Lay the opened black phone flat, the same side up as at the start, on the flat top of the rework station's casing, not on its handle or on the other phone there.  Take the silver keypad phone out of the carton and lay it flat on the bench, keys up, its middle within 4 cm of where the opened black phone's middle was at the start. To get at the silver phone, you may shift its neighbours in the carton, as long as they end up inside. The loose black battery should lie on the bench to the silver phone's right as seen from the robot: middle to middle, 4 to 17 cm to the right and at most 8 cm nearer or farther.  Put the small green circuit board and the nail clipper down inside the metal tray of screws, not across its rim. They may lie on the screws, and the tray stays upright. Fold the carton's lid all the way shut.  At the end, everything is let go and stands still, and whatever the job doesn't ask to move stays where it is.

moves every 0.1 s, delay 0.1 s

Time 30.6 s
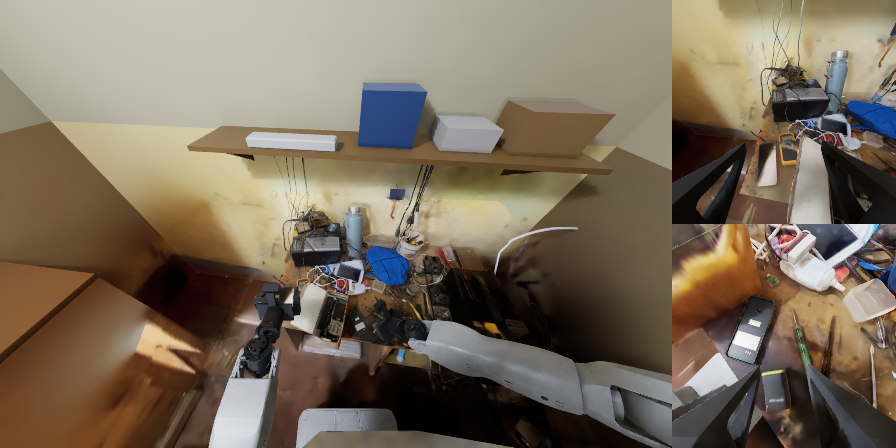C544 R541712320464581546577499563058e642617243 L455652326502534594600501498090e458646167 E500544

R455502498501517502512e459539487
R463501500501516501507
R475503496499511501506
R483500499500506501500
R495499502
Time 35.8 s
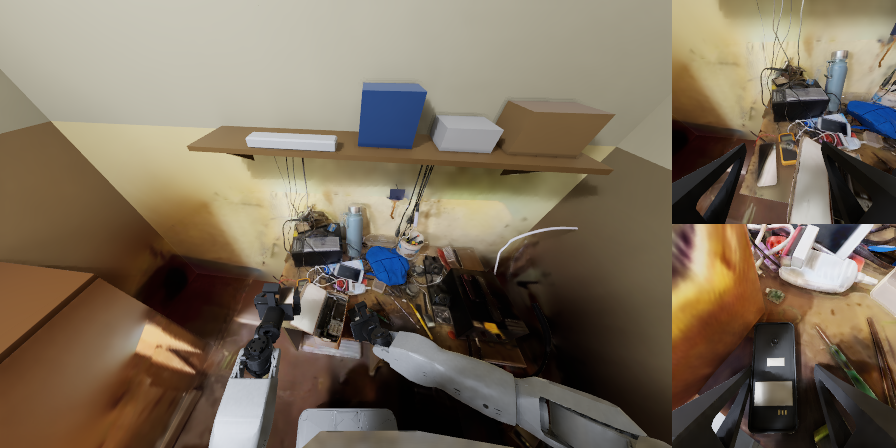C544 R525722324477578558592499539072e622636239 L455652326502534594600501498090e458646167 E500544

hold
R500501499500500500460
R500501499500500500460
R502500499500500499460 L499498500
R501499500500500500460
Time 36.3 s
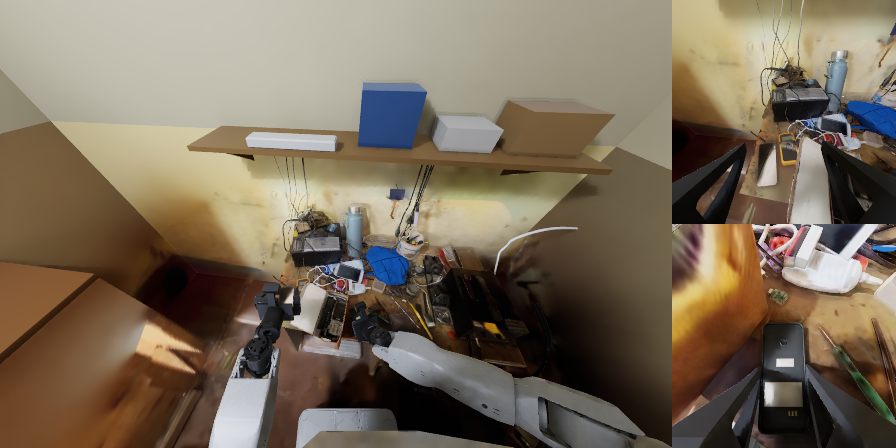C544 R524722324476578558592500539050e621636239 L455652326502534594600501498090e458646167 E500544

R501500500500500500460
R501499500500500500460
hold
hold
hold
hold
hold
hold
hold
hold
hold
hold
hold
L501498500
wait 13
R502491500
R504482500
R515465499499500499490
R524449500
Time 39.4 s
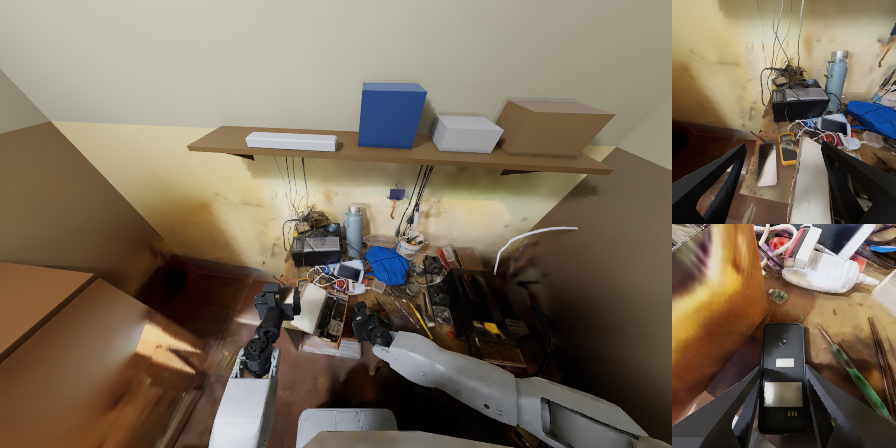C544 R525718322476579556592500540050e625633238 L455652326502534594600501498090e458646167 E500544

R545451497
R556462495e546467479
R544478492e533475480
R543483487
R529490485
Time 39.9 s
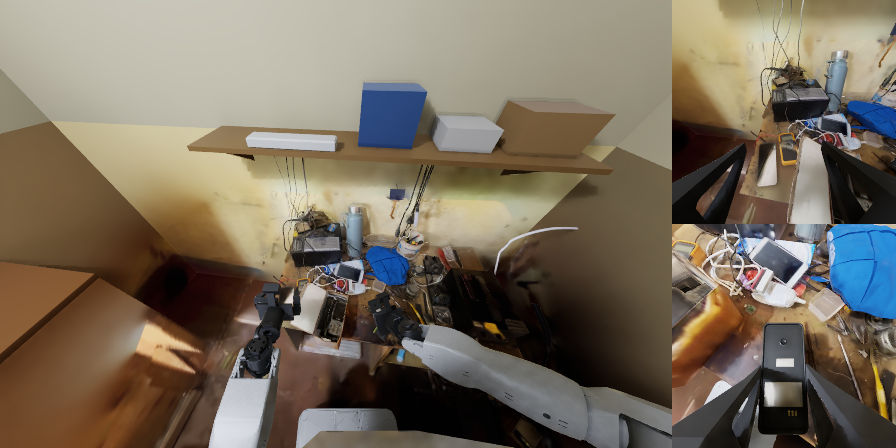C544 R550701323479579558593497538050e644621233 L457652328502534594600501498090e460645169 E500544

R531481488
R528482494
R535477495500500500490
R531483495
R538480494e523469484
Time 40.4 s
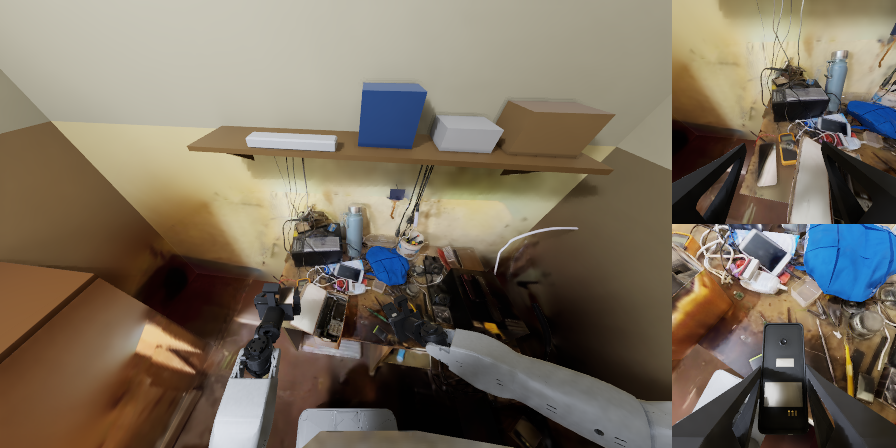C544 R562695319477580556592499539050e654611228 L457652328502534594600501498090e460645169 E500544

R528484494e518475485
R537481492500503501490
R527488492499503501490
R538479498500504500490
R529483499500503500490
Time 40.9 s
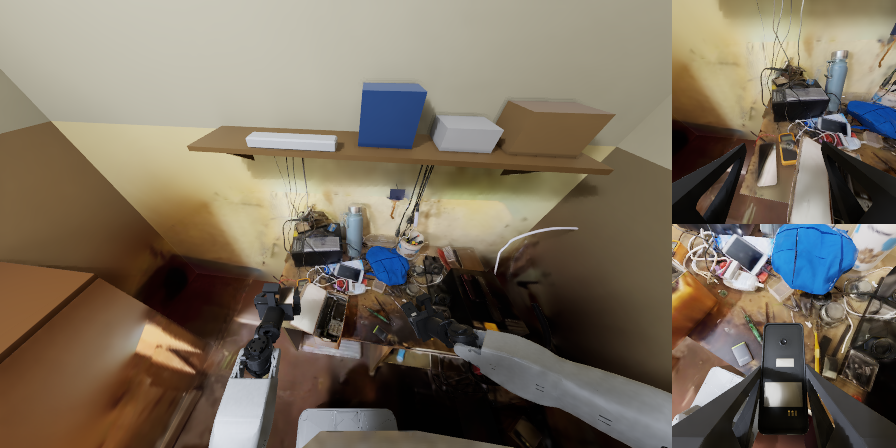C544 R578688316479580556594500535050e663597222 L457652327502534594600501498090e460645169 E500544

R540477506501508500490
R553473511501513500490 L499498500
R560470516501517499490
R563472518501519498490
R559474520501518499490
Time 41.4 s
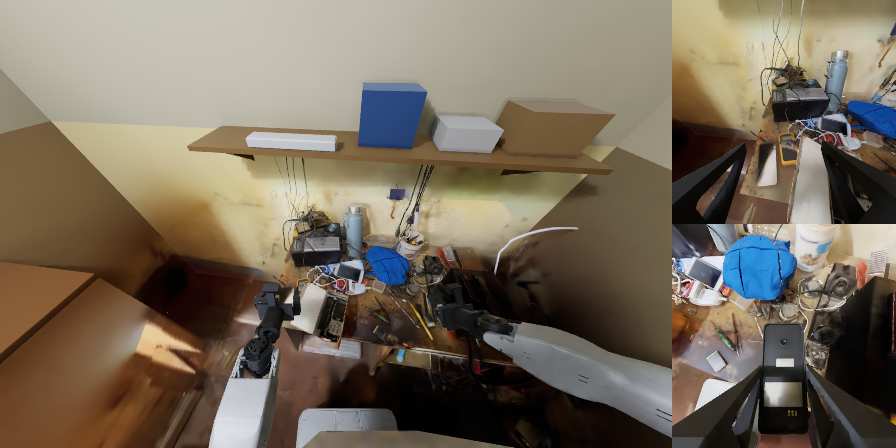C544 R602677322492580560599500514050e670582219 L457652327502534594600501498090e460645169 E500544

R559476520501517500490
R564481518500513499490
R565484518501510499490
R568488517501506499490
R568493515
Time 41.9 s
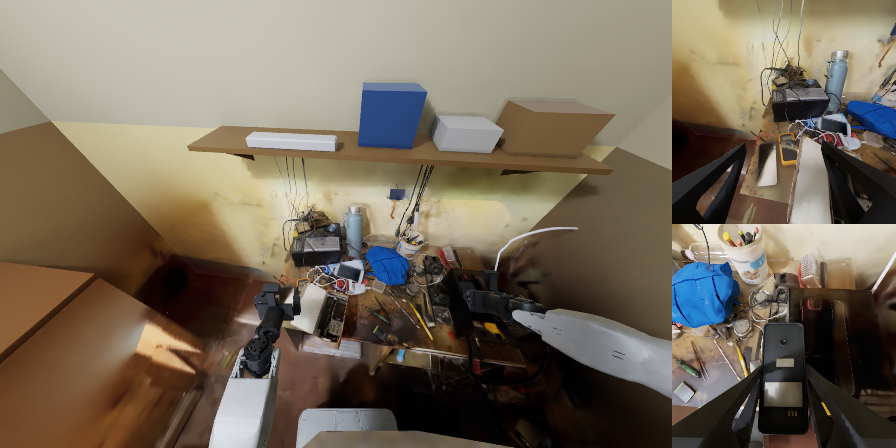C544 R632670330506580560600500490050e674569218 L457652327502534594600501498090e460645168 E500544

R567496513
R567497512
R558505511
R549513510
R526521506
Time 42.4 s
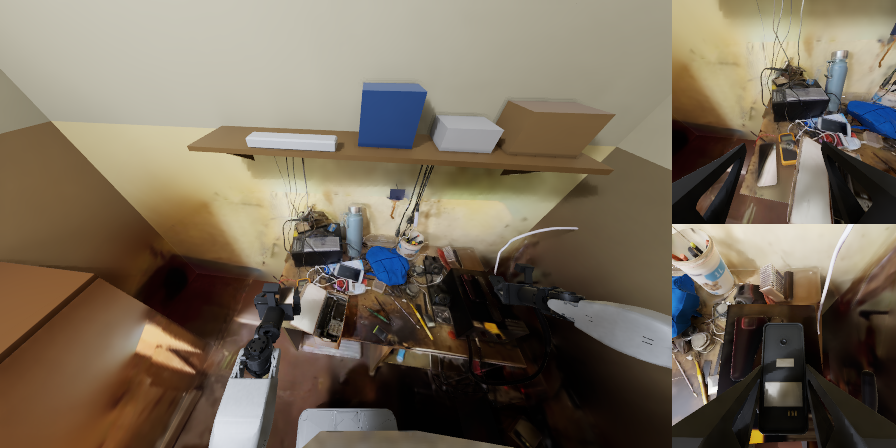C544 R665671335508579560599499489050e675564217 L457652327502534594600501498090e460645168 E500544

R504526502
R490521501e495523499
R491515500e496518498
R496508498e498510497
R498509492
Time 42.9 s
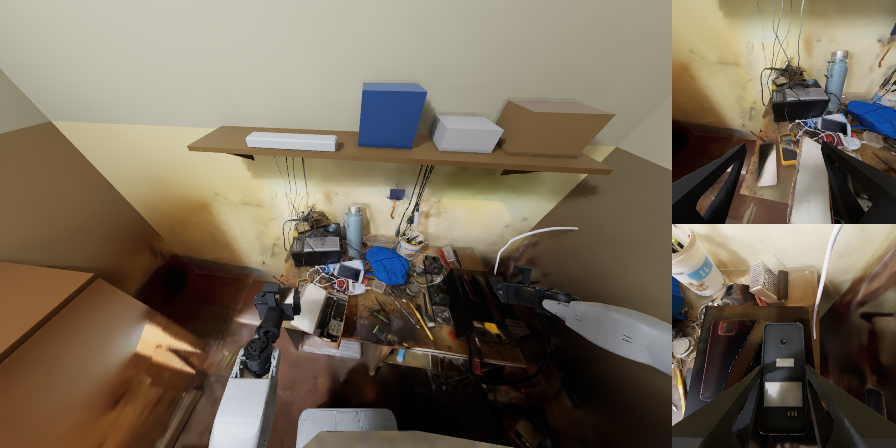C544 R668679339507578562599500489050e673572218 L457652327502534594600501498090e460645168 E500544

R498505494
R497499499
R498496503
R498496502
R498497501
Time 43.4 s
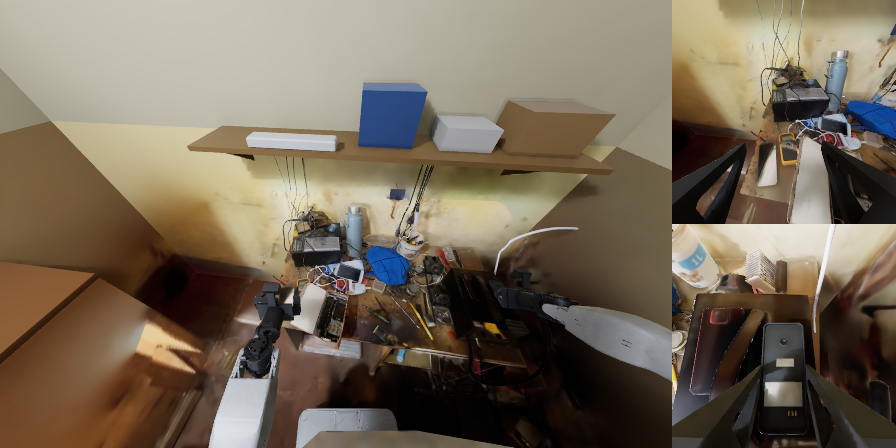C544 R668682336507580560599499489050e673573217 L457652327502534594600501498090e460645168 E500544

R499497501
R499498500 L501498500
R499498500
R500498500
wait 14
R501501500
R503504500
R501503500
R503503500
R502504500
R502505500
